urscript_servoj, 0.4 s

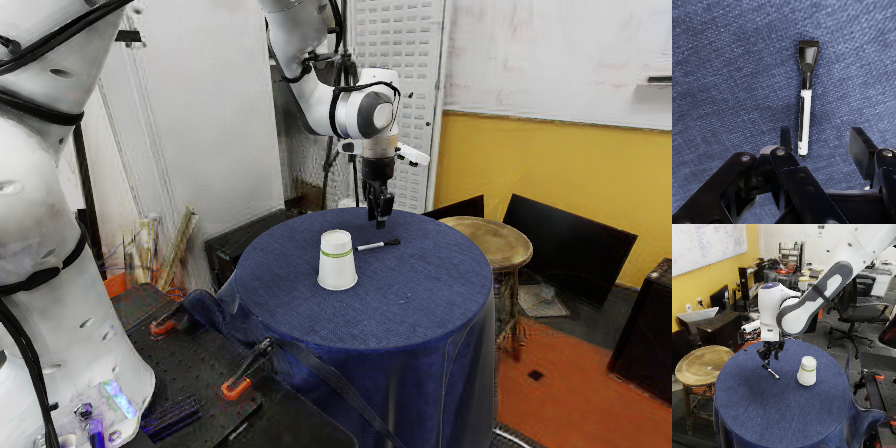R joints -16 35 12 -108 -12 140 -143, 631 -45 79, -1 0 -100, -56 -83 0, 47. Camera -51 -476 475, 69 57 -45, 62 -78 -3
servoj([-0.2789, 0.6033, 0.2159, -1.8809, -0.2103, 2.4453, -2.5005])
rq_move(118)

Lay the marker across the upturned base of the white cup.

servoj([-0.2738, 0.6219, 0.2124, -1.8604, -0.2090, 2.4477, -2.5050])
rq_move(115)
